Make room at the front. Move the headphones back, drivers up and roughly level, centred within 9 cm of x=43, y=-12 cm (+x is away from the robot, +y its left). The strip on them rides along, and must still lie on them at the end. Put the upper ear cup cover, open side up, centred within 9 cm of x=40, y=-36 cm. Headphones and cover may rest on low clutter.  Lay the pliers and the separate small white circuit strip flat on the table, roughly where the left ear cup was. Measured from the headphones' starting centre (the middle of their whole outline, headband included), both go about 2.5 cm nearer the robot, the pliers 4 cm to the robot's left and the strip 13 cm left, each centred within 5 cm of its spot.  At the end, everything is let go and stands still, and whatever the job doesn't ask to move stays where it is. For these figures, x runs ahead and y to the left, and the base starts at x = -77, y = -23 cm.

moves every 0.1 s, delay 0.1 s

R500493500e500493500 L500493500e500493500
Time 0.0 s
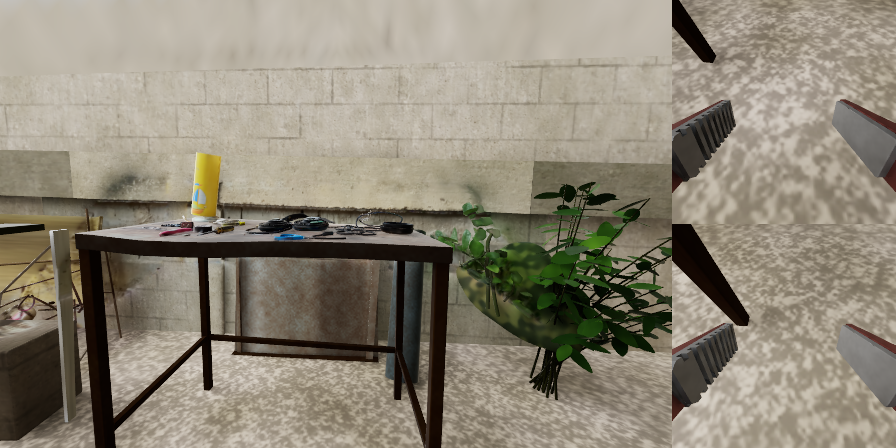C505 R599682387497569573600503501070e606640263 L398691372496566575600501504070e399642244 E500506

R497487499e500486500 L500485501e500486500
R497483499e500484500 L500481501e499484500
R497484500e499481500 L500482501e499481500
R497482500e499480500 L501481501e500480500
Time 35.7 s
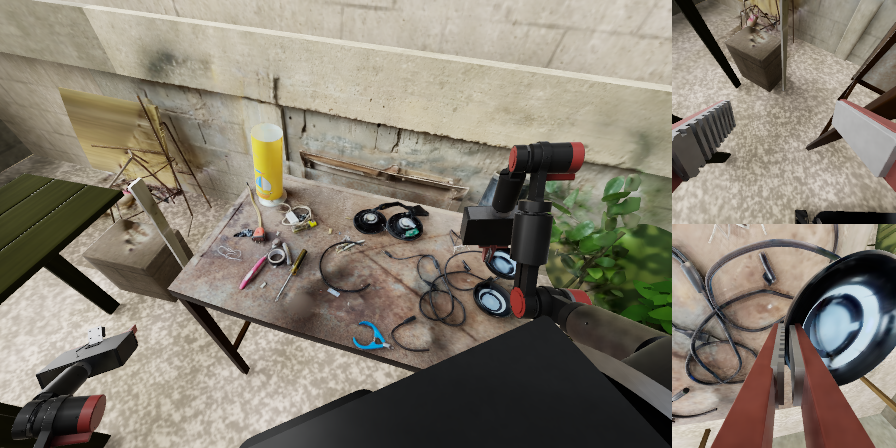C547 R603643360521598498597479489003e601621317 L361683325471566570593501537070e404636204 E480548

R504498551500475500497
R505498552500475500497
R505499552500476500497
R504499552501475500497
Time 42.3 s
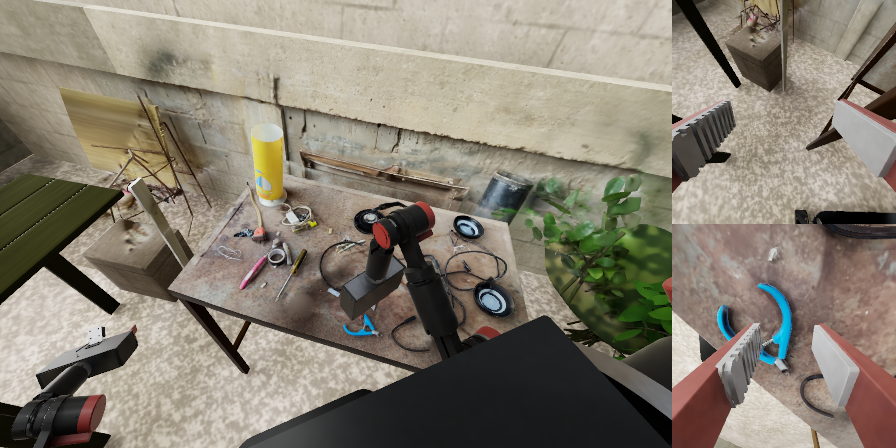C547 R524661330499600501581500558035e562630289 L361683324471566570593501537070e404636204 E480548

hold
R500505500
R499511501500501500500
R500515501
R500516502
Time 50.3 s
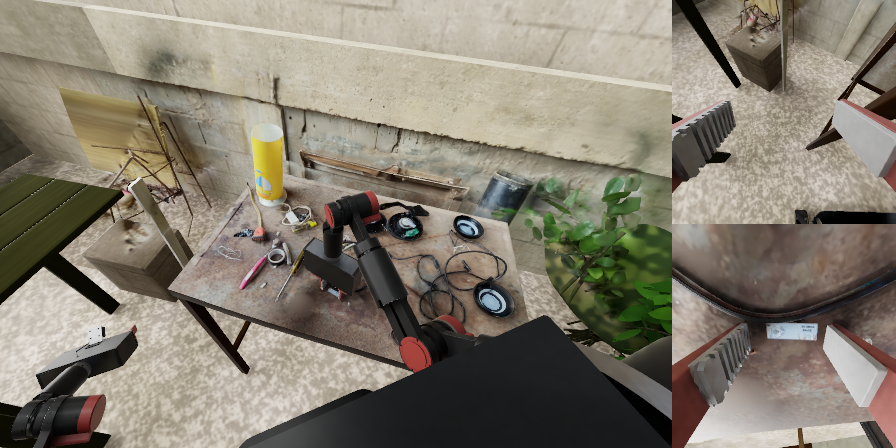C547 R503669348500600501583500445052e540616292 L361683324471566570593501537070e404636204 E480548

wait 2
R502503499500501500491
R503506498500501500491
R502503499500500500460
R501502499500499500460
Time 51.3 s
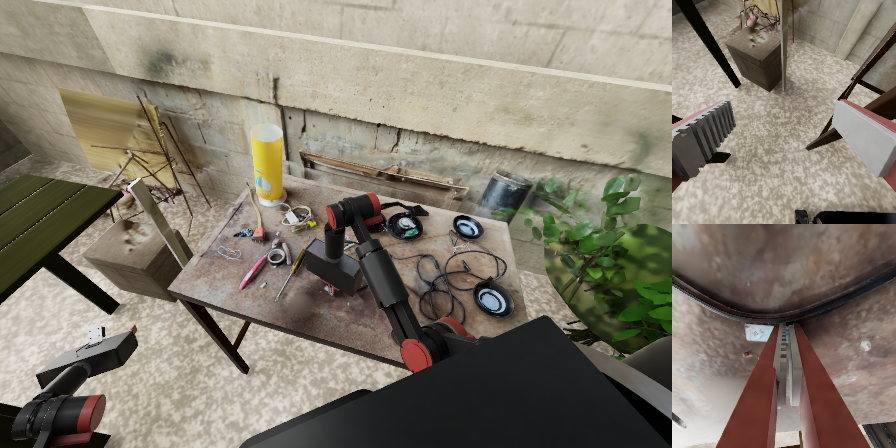C547 R504670347500600501583501444001e541617292 L361683324471566570593501537070e404636204 E480548

hold
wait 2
R500492500
R500483500
R500480500
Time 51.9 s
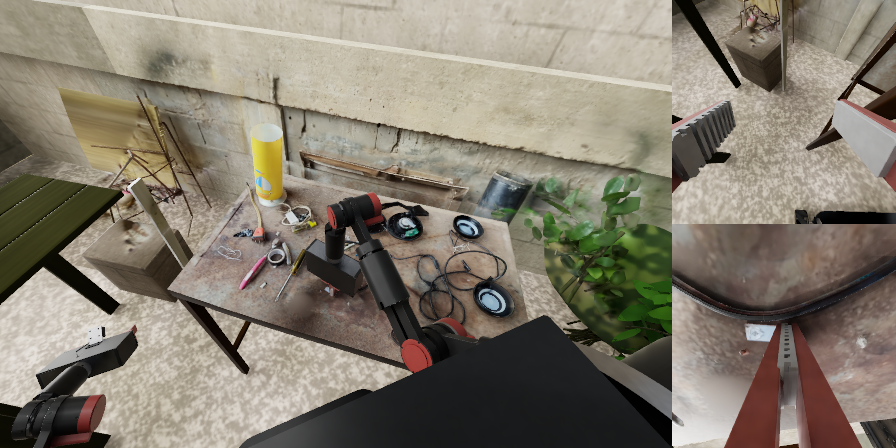C547 R504669347500600500583500444000e541617292 L361683324471566570593501537070e404636204 E480548

R500479500
R500488500
R500497500
hold
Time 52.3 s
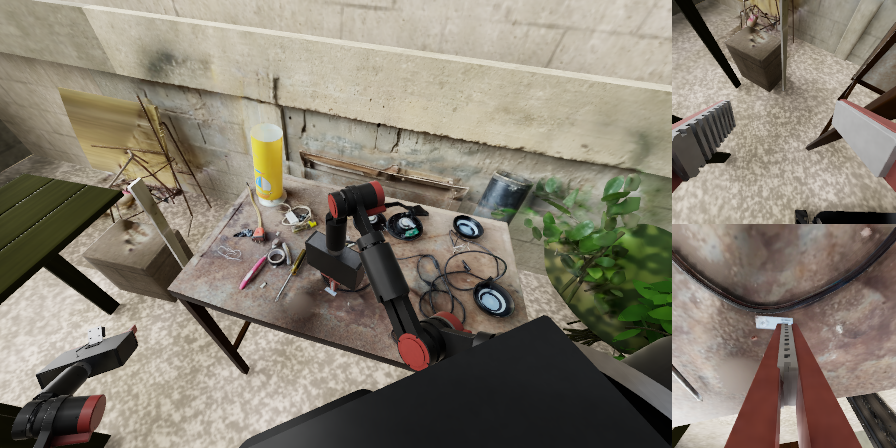C547 R504663347500600500583500444000e540615294 L361683324471566570593501537070e404636204 E480548

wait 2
R497503501500501499540
R495506501499502499540
R494507500499503499540
R494508500499503498531
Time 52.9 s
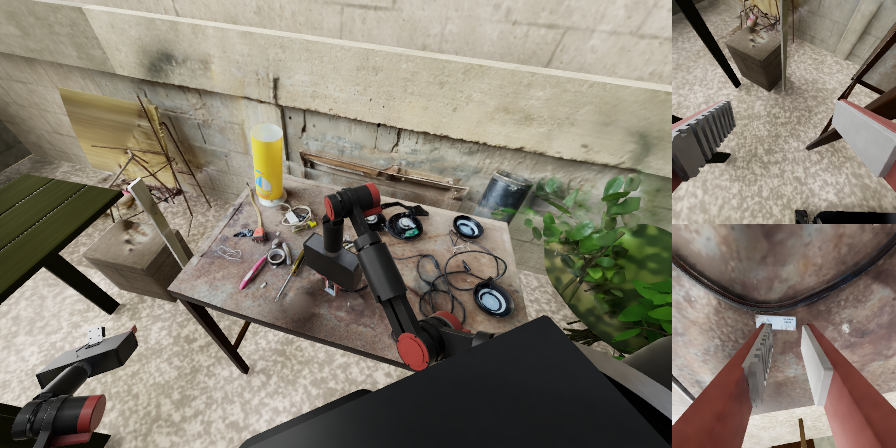C547 R503665347501600499582499442026e539615294 L361683324471566570593501537070e404636204 E480548

R497509500499502499519
R498509500500501500507
R499510500
R500509500
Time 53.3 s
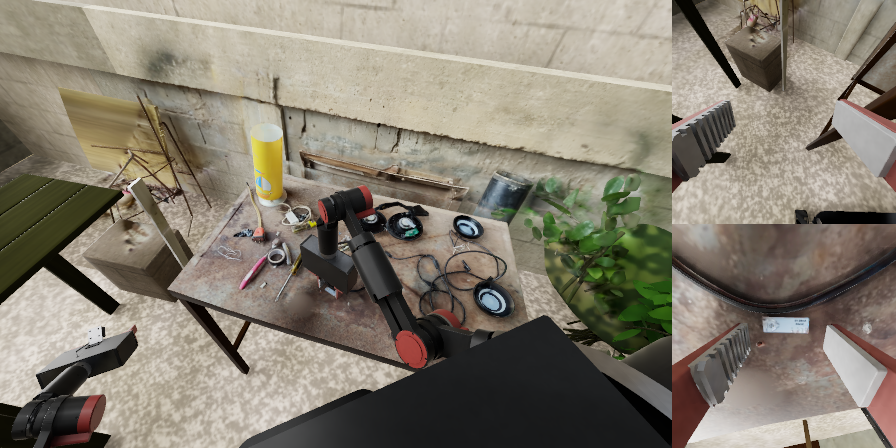C547 R501668348502600499580498440051e538614294 L361683324471566570593501537070e404636204 E480548

R500505500
hold
hold
hold
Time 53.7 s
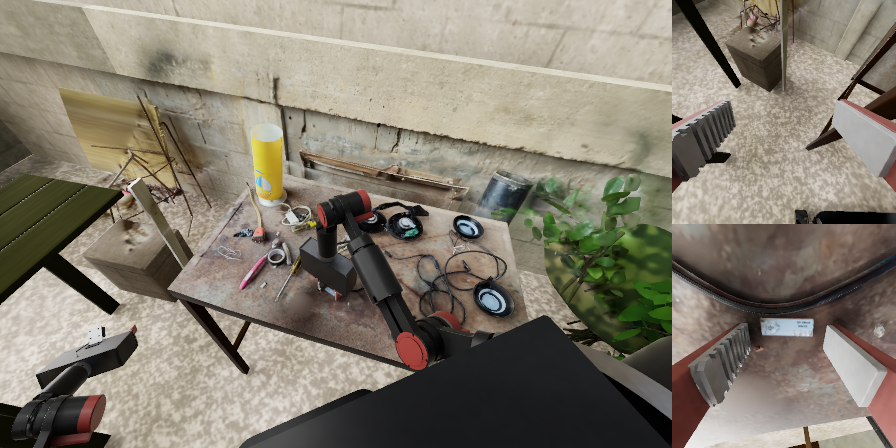C547 R501670347502600499580498440051e539614294 L361683324471566570593501537070e404636204 E480548

R501502501500500500490
R501505501500500500490
R501504501500500500482
R500501500500500500486
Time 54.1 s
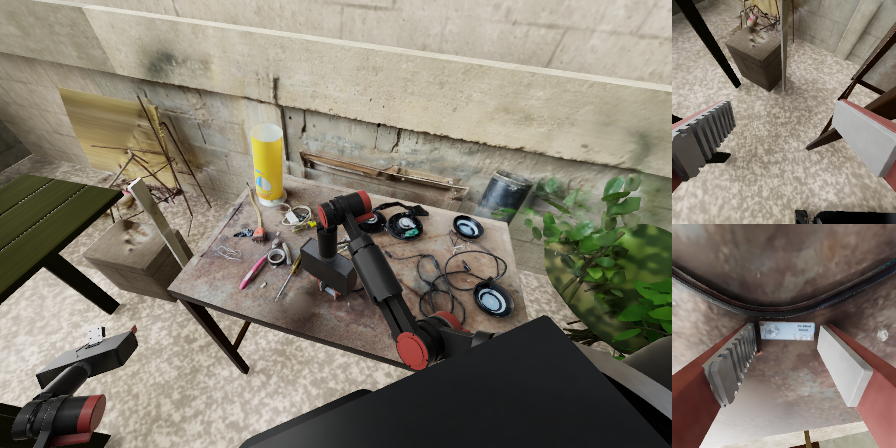C547 R501671348502600499580498440040e539614294 L361683324471566570593501537070e404636204 E480548

R501503498499500500493
R501500500499500500495
R500500500500499500495
R500500499500499500495
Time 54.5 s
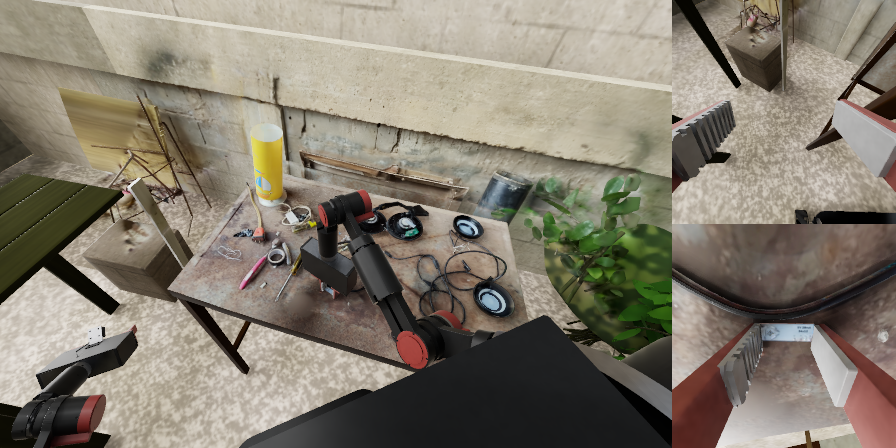C547 R501671348502600499580498440034e539614294 L361683324471566570593501537070e404636204 E480548

R500500499500500500505
R500500500
R500501500
R501501499
R501494499
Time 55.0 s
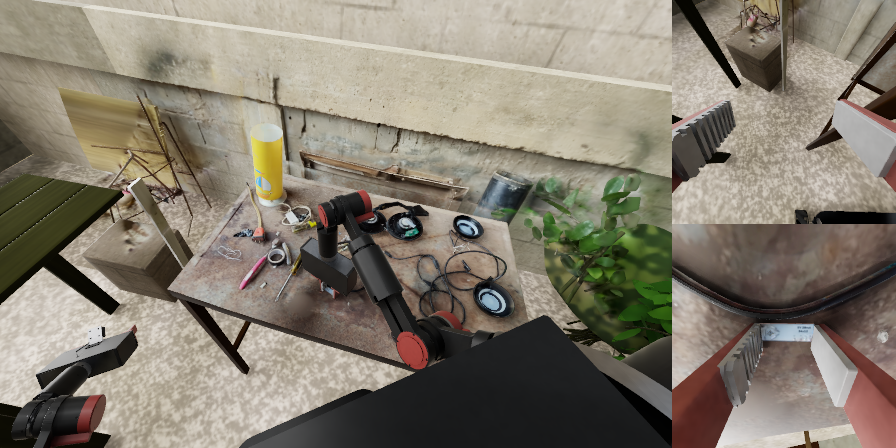C547 R501671348502600499580498440034e539614294 L361683324471566570593501537070e404636204 E480548

R500488500
R500480505
R502475511
R505484526
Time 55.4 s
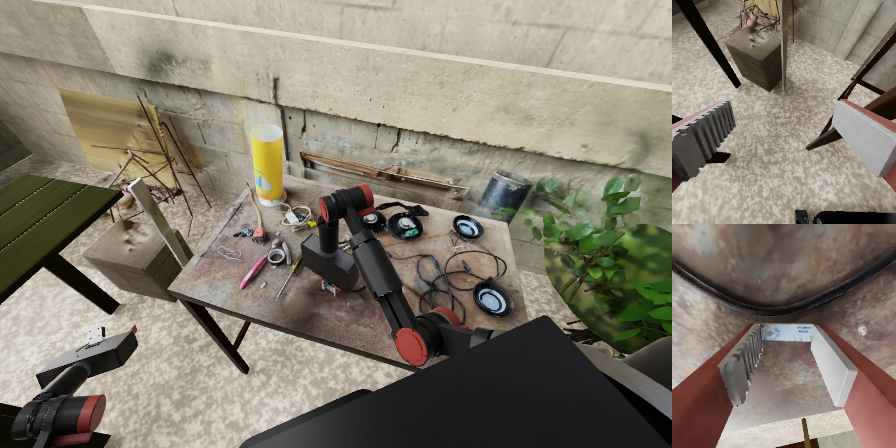C547 R502666348502600498580497440034e539613297 L361683324471566570593501537070e404636204 E480548

R506494538
R507497541
R508498541
R506506530
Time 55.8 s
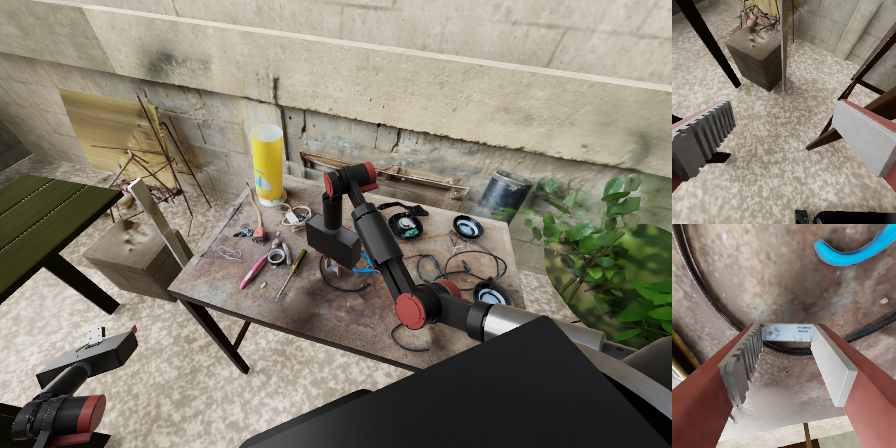C547 R504663363502600498580497440034e540607308 L361683324471566570593501537070e404636204 E480548

R503515519
R502516508
R501514502
R500511500
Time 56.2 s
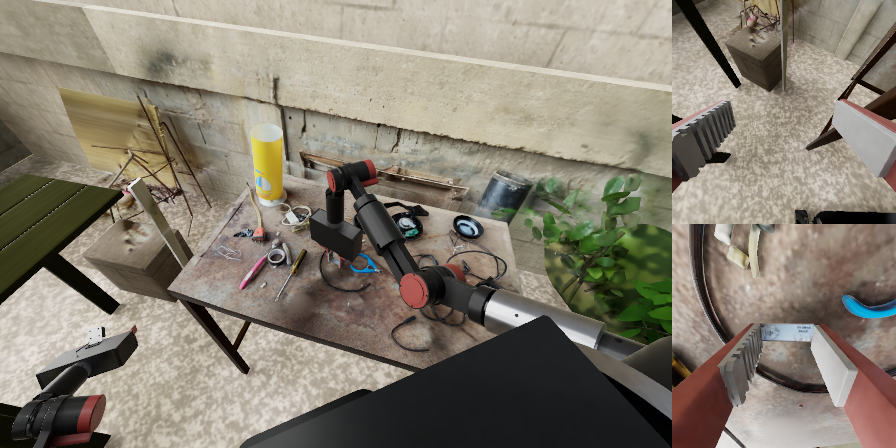C547 R505668371502600499580497441034e542604314 L361683324471566570593501537070e404636204 E480548

R500508500
R500504500
hold
hold
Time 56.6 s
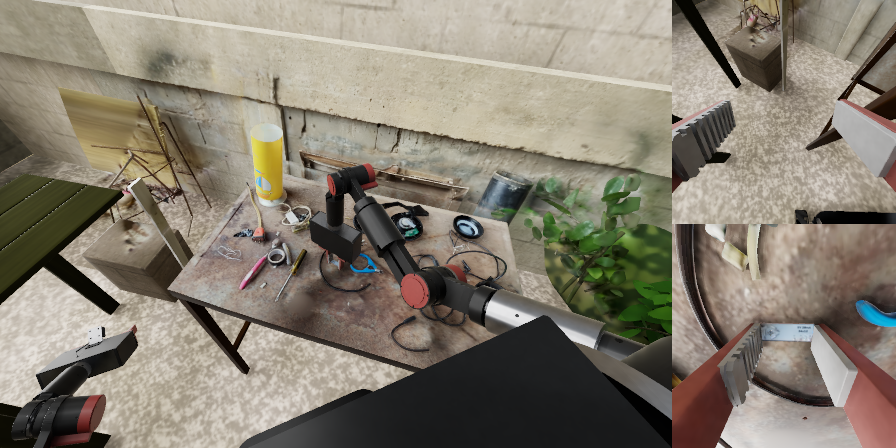C547 R505670371502600499580498441034e542605314 L361683324471566570593501537070e404636204 E480548

hold
R500500500500500500514
R500500500500500500510
hold
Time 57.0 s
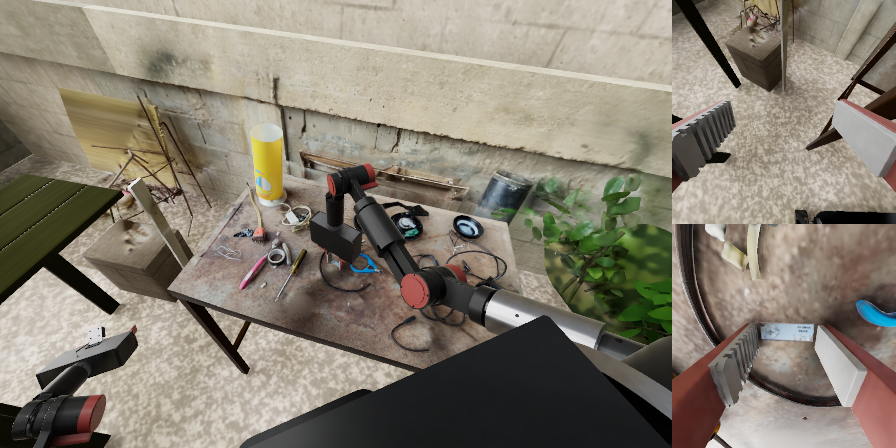C547 R505670371502600499580498441043e542605314 L361683324471566570593501537070e404636204 E480548

hold
hold
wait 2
R500493500
R500485500
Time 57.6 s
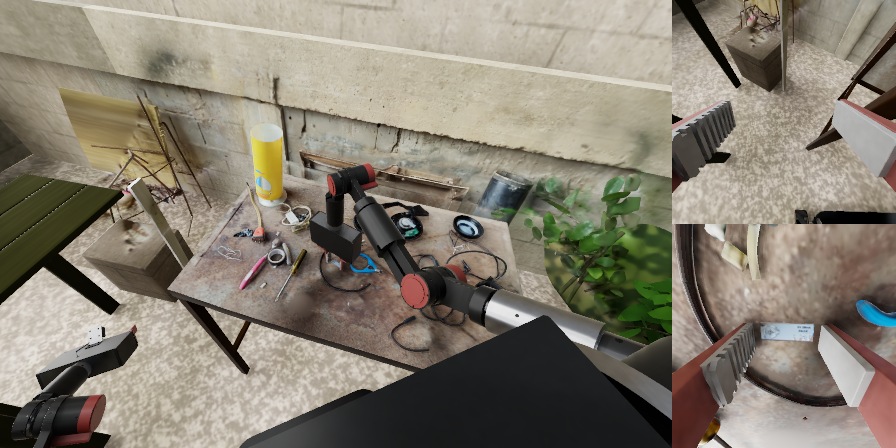C547 R505670371502600499580497441044e542605314 L361683324471566570593501537070e404636204 E480548

R505471496
R510460493
R518467487503493500500
R525475482505485499500
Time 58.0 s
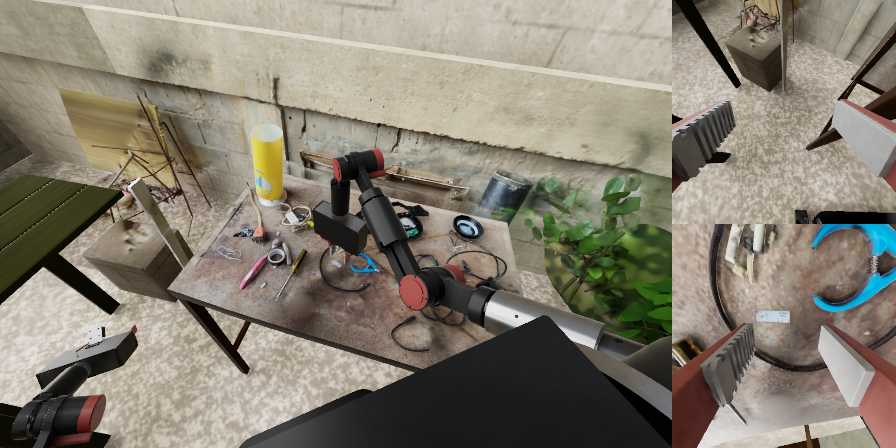C547 R509657369502600500581498442044e542606312 L361683324471566570593501537070e404636204 E480548

R534484474507482499500
R542490469508480499500
R545492467507480499500
R545491468507480499500
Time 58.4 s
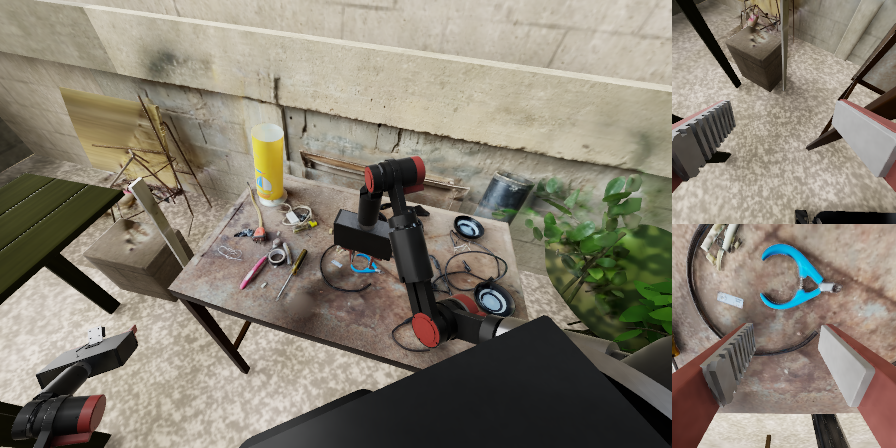C547 R525650358502599511595502468044e550619302 L361683324471566570593501537070e404636204 E480548

R546492468508480499500
R545491467508480499500
R545491467507480499500
R545491468508480499500
